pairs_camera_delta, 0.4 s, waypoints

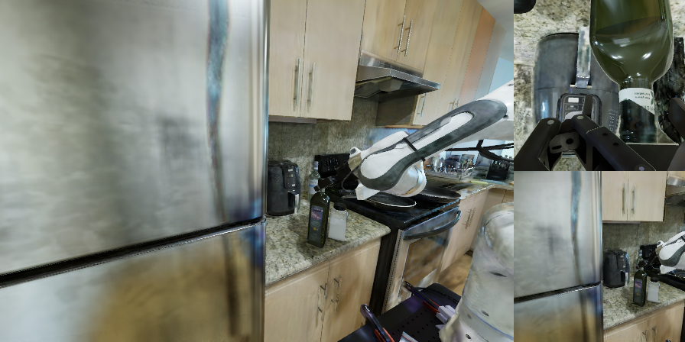R 281 73 702, -44 49 75, -82 12 -56, 72. Camera 484, 0 -98 -21

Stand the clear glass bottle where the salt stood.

position x=+55 y=-38 z=-45 rotation rx=-0.3 ry=+3.2 rz=+0.9 grip=-1
